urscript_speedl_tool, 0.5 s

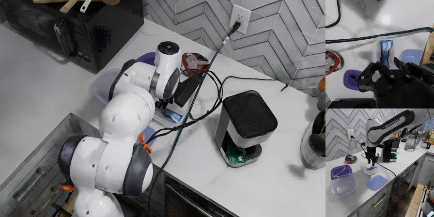R 15 1153 765, 1 100 2, -54 2 -84, 49. Camera 1237, 0 84 55, 100 0 0

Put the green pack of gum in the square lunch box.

speedl(in_tool([0.147, 0.113, -0.018, 0.15, -0.45, 0.89]), a=5)
rq_move(0)
